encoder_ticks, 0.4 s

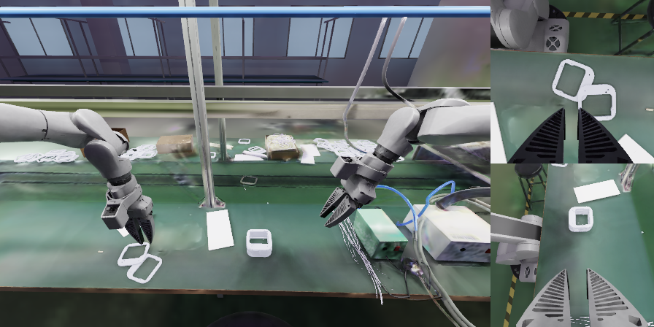R joints 45 -71 -129 -103 37 -17 62, 336 -238 161, 0 41 -91, 100 0 0, 33. L joints -38 58 131 -82 35 -60 -34, 330 354 73, -1 -5 -100, -4 100 -5, 23. Base. Camera -117 24 627, 86 0 -50, 0 -100 0
2554,1240,582,881,2469,1853,2757,33,1619,2714,3544,1121,2448,1362,1662,23,0,0,2048

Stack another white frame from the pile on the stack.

2554,1240,582,881,2469,1853,2757,33,1651,2738,3525,1196,2586,1310,1790,23,0,0,2048
